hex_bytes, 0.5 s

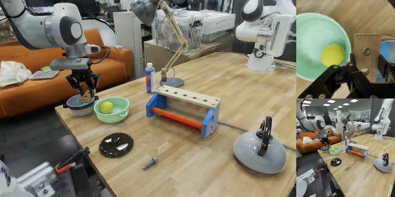R -279 337 682, 1 100 0, -99 1 11, 40. Camera 446, -2 48 88, 100 5 0

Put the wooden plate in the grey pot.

743962884800800800FFF
